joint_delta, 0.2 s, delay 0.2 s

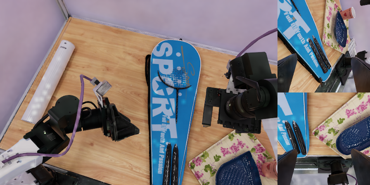R joints 20 107 116 -91 6 14, 315 -199 226, 17 -5 -98, 9 -99 6, 87. L joints -25 65 30 16 34 -46, 251 63 189, 49 -84 -26, -36 -46 81, 87. Camera 145 6 745, 36 10 -93, 28 -96 0

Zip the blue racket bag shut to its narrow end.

done
